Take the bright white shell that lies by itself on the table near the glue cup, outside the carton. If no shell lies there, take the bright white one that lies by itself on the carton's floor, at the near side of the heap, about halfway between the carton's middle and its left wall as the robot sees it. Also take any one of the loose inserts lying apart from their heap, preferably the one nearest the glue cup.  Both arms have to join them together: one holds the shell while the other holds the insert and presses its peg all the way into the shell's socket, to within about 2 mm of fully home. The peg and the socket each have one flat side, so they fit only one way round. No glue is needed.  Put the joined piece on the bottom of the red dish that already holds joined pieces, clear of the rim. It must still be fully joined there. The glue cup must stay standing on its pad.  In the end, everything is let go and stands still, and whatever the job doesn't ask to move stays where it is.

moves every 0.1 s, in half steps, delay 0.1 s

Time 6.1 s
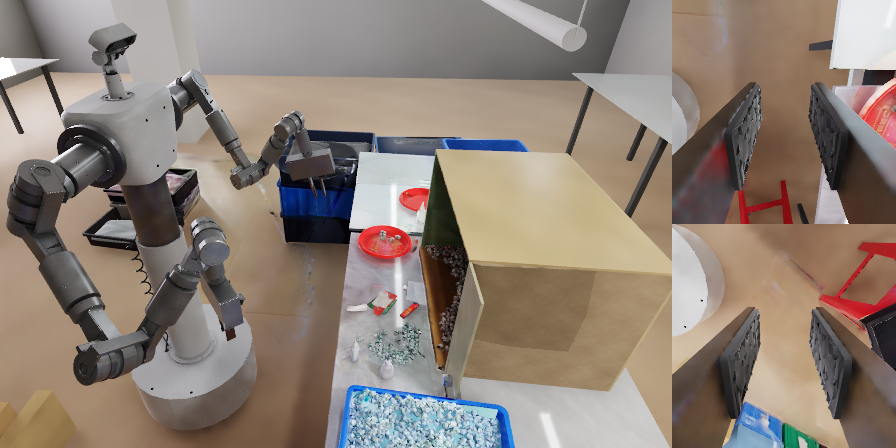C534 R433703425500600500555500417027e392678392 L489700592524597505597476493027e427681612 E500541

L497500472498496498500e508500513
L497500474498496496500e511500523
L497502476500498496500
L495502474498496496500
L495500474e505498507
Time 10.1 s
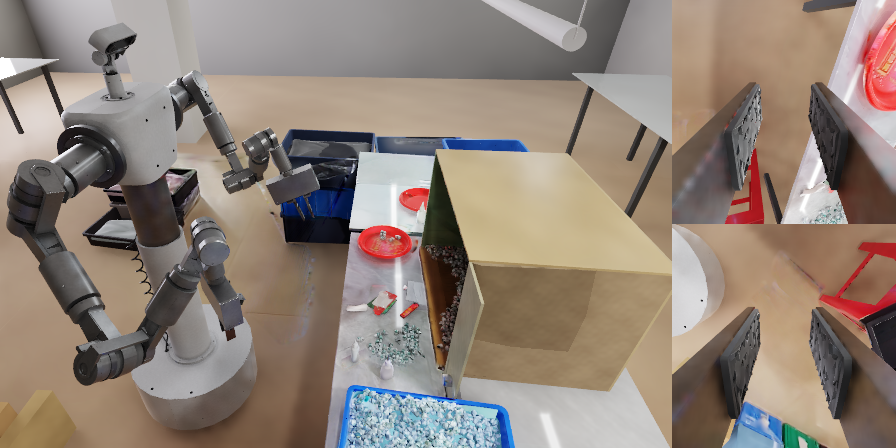C534 R433703425500600500555500417027e392678392 L478701557534594496594467512027e422682604 E500541

L498502496
L498500496
L497500494498498498500
L500500496
hold
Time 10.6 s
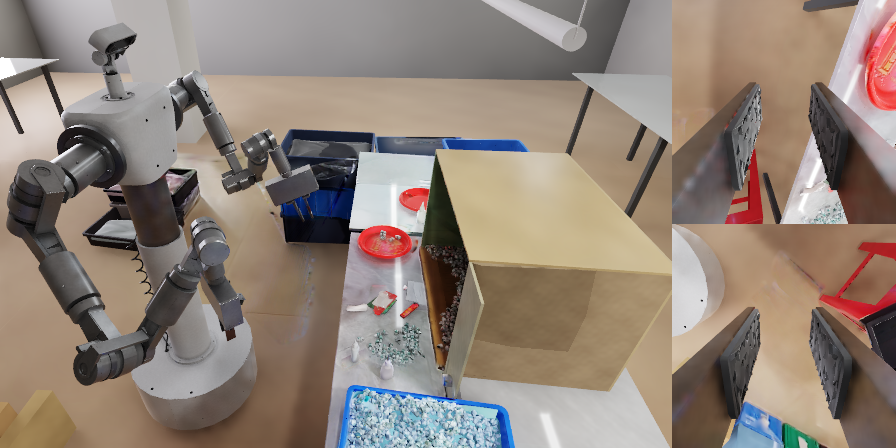C534 R433703425500600500555500417027e392678392 L478702556534594496593466513027e422683603 E500541

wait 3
B504497500
B509494500
B513492500
B515490500
B516490500
B516489500
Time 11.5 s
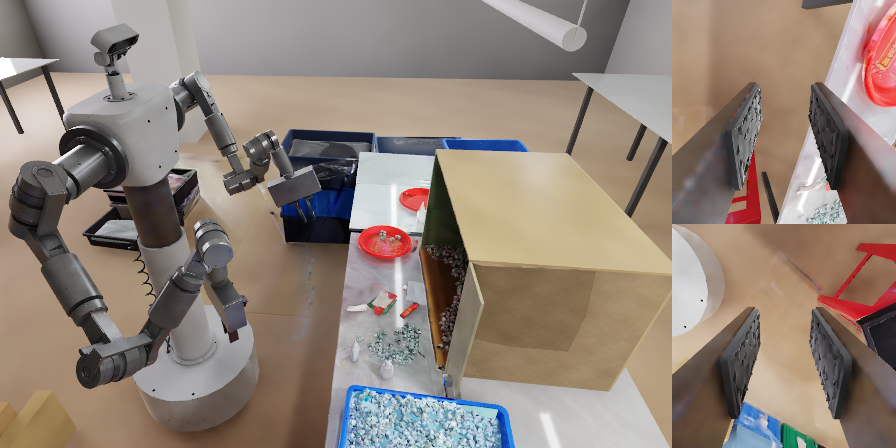C534 R437703422500600500555500417027e395678389 L481702553534594496593466513027e425683600 E500541

B516489500
B516489500
B516489500
B516489500
B516489500
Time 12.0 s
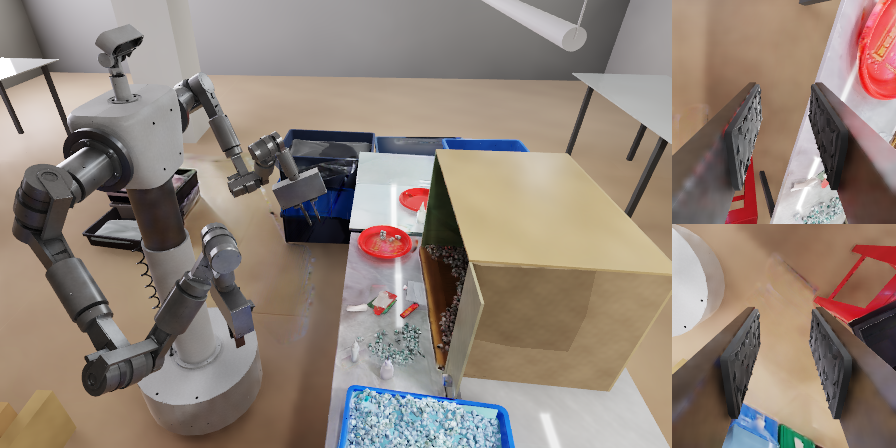C534 R441703418500600500555500417027e399678385 L486702549534594496593466513027e430683597 E500541

B516490500
B515490500
B515490500
B515489500
B516489500
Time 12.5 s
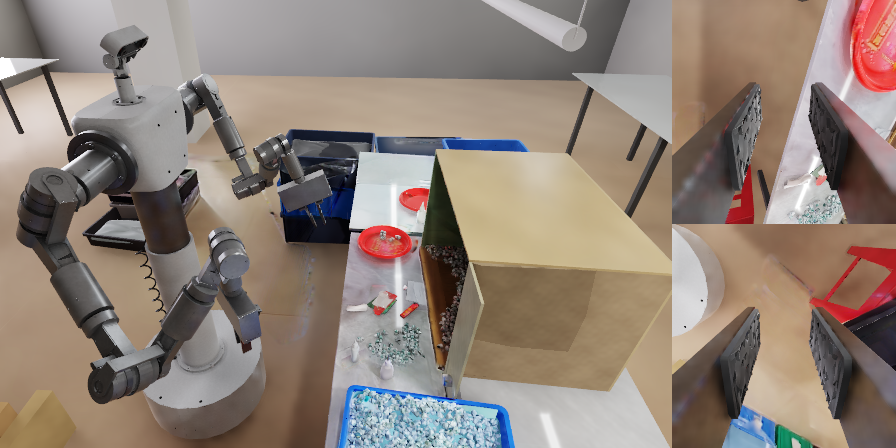C534 R446703415500600500555500417027e404678381 L490702546534594496593466513027e434683593 E500541

B516489500
B516489500
B516489500
B516489500
B516489500
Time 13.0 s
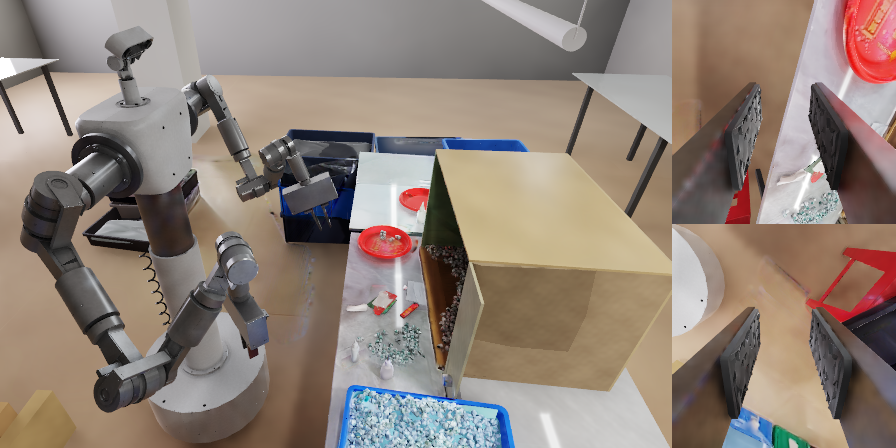C534 R451703410500600500555500417027e409678377 L495702541534594496593466513027e439683589 E500541

B516490500
B516490500
B516490500
B515489500
B515489500
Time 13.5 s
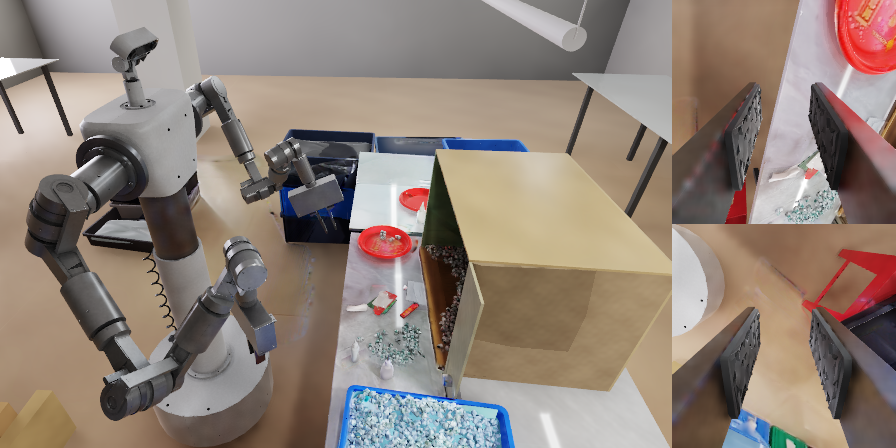C534 R455703407500600500555500417027e414678373 L500702538534594496593466513027e444683585 E500541

B515489500
B516489500
B516489500
B516489500
B516489500
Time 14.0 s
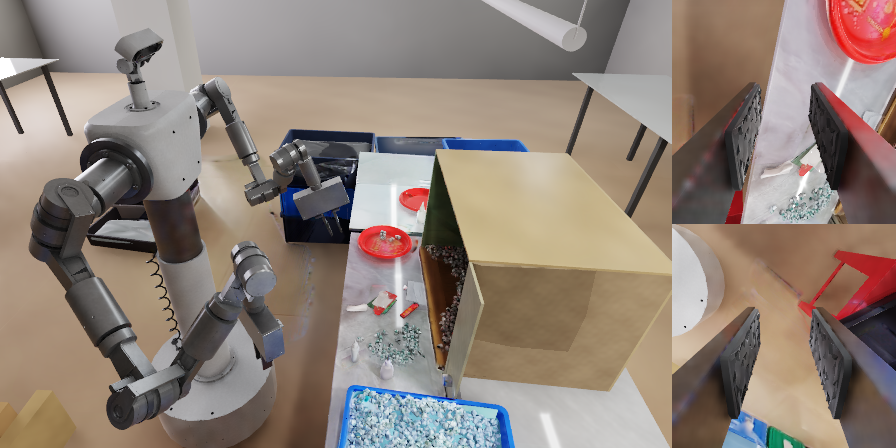C534 R460703402500600500555500417027e418678369 L505702533534594496593466513027e448683581 E500541

B516490500
B516490500
B516490500
B516489500
B516489500
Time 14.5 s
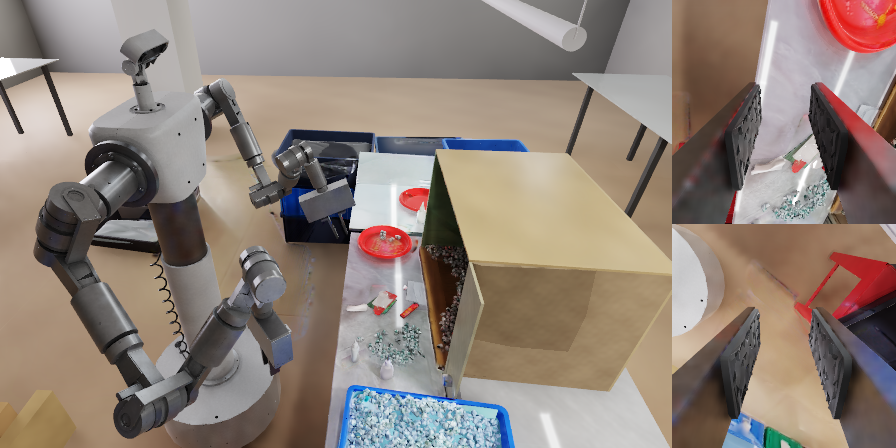C534 R465703398500600500555500417027e424678365 L510702529534594496593466513027e454683576 E500541

B516489500
B516489500
B515489500
B515489500
B515489500
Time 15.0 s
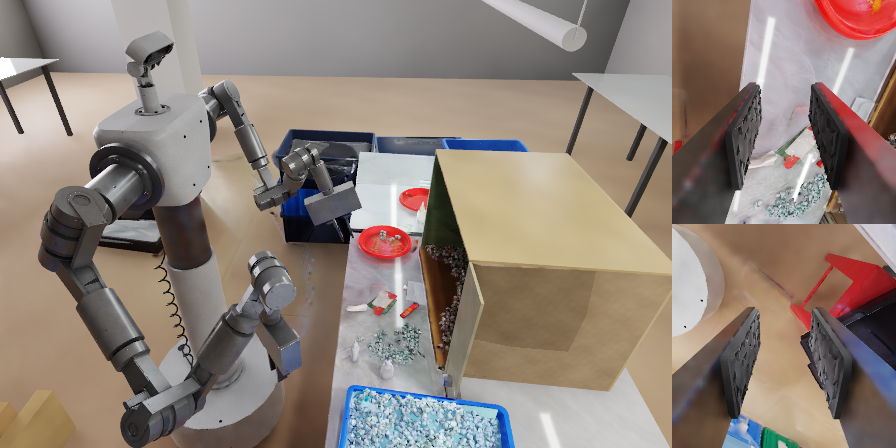C534 R469703394500600500555500417027e428678361 L514702525534594496593466513027e458683573 E500541

B516490500
B516490500
B516490500
B516489500
B516489500
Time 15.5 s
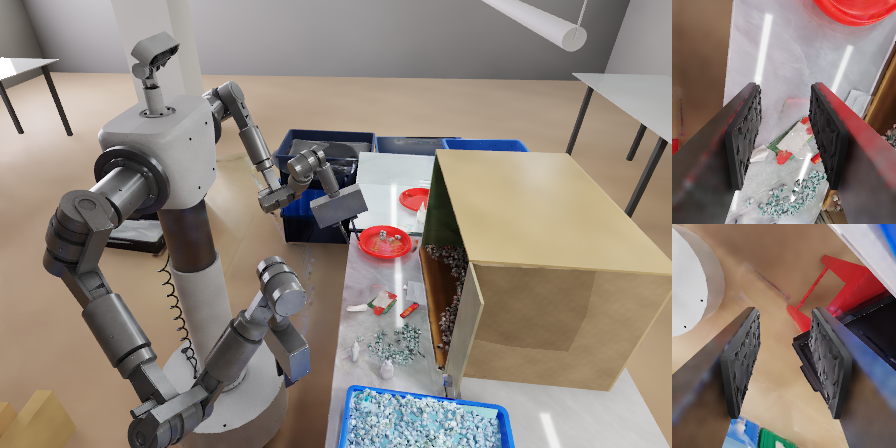C534 R474703391500600500555500417027e432678357 L519702522534594496593466513027e463683569 E500541

B516489500
B516489500
B516489500
B516489500
B516489500
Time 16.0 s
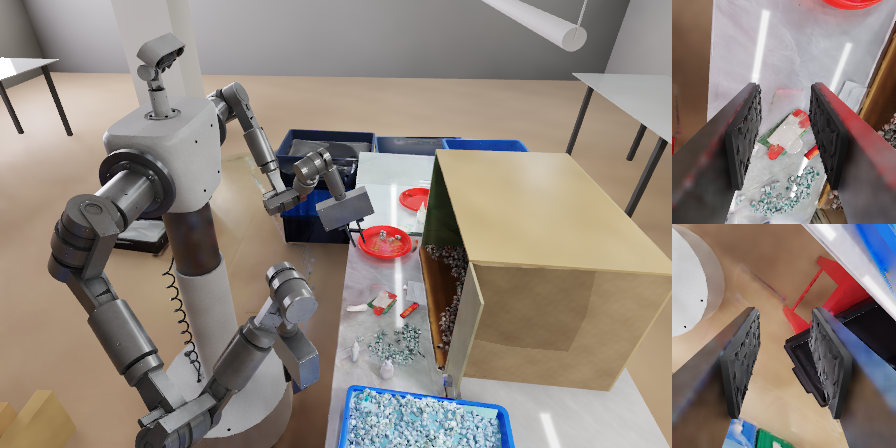C534 R479703386500600500555500417027e437678353 L523702517534594496593466513027e467683565 E500541

B515489500
B515490500
B515490500
B516490500
B516489500
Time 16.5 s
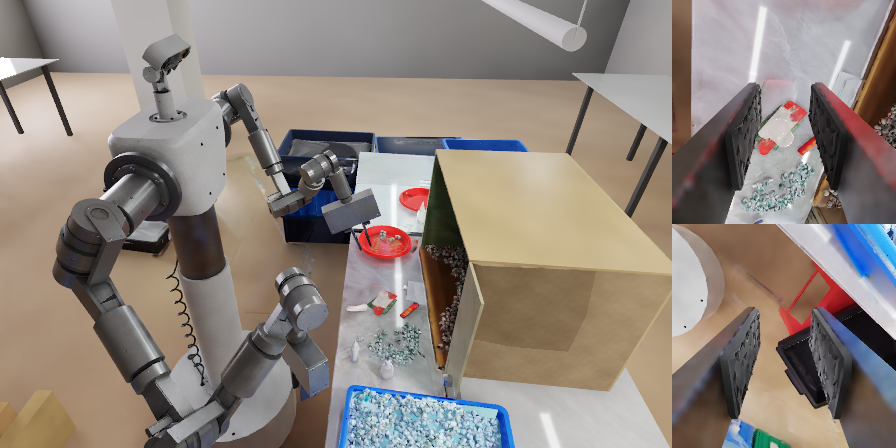C534 R483703383500600500555500417027e442678349 L528702514534594496593466513027e472683561 E500541

B516489500
B516489500
B516489500
B516489500
B516489500
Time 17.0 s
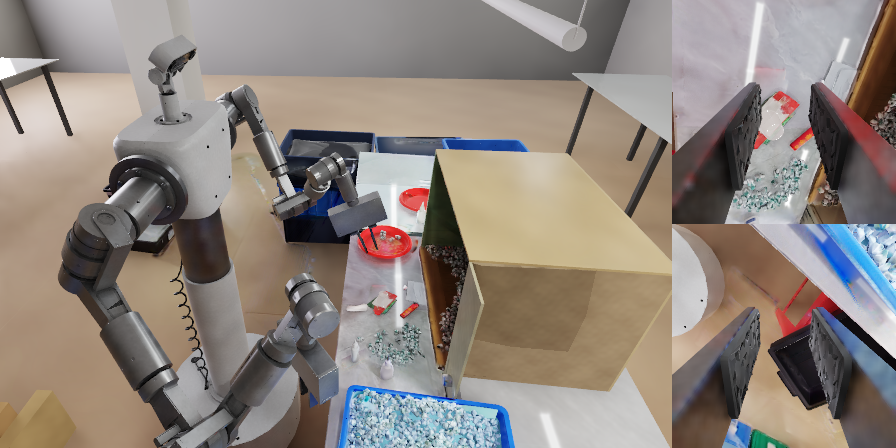C534 R488703378500600500555500417027e447678345 L533702509534594496593466513027e477683557 E500541

B516489500
B516490500
B516490500
B515490500
B515489500
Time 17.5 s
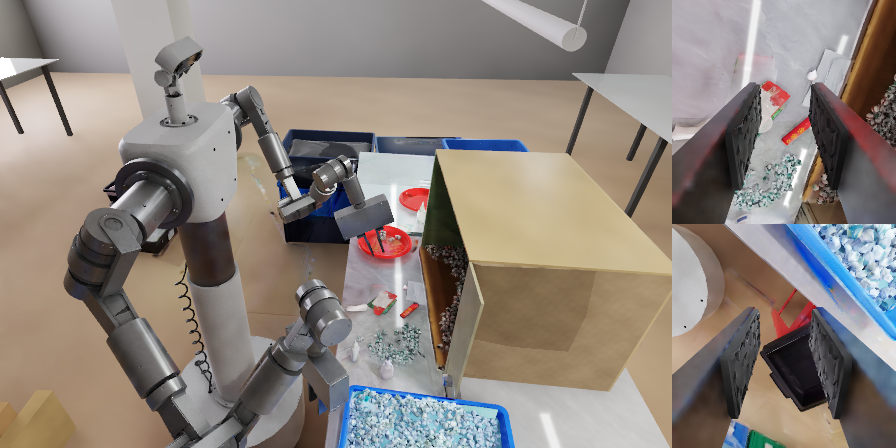C534 R494703374500600500555500417027e452678341 L538702505534594496593466513027e482683552 E500541

B515489500
B516489500
B516489500
B516489500
B516489500
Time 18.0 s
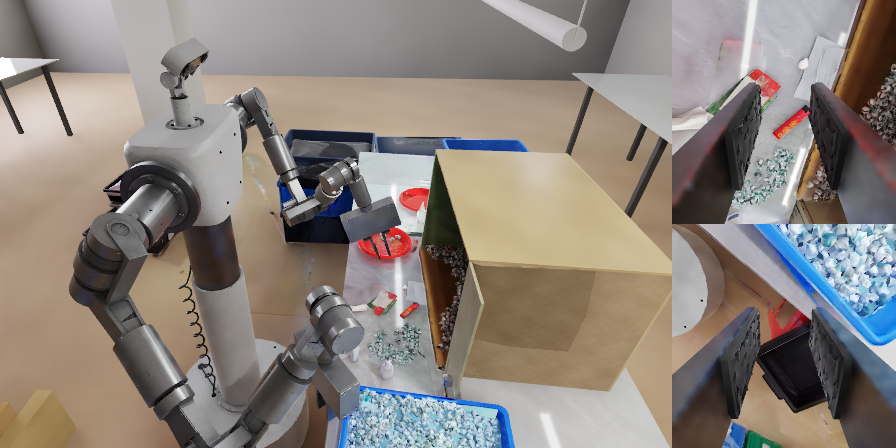C534 R498703370500600500555500417027e456678337 L542702501534594496593466513027e486683549 E500541

B516489500
B516490500
B516490500
B511492500
B507495500
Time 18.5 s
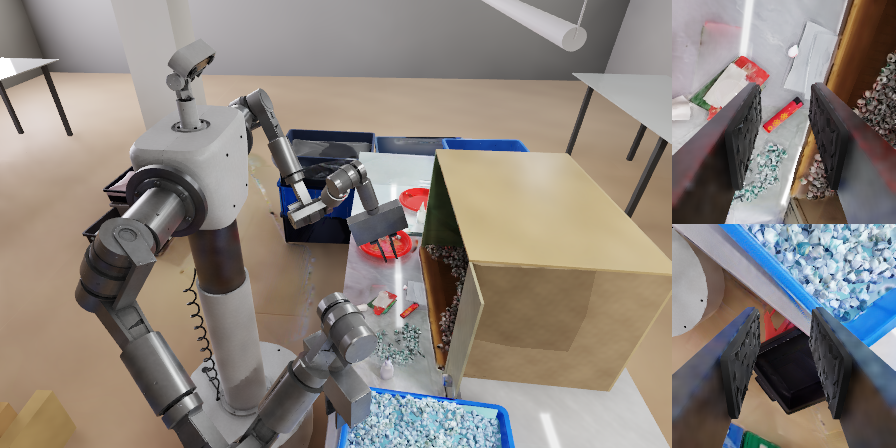C534 R502703367500600500555500417027e460678334 L547702498534594496593466513027e490683545 E500541

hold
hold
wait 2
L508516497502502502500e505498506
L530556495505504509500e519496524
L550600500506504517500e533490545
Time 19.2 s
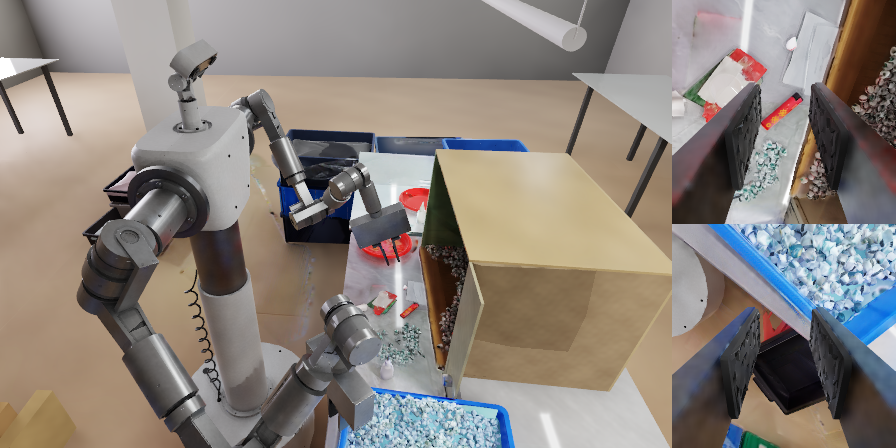C534 R503703366500600500555500417027e461678333 L549708495530595497595470511027e493682547 E500541

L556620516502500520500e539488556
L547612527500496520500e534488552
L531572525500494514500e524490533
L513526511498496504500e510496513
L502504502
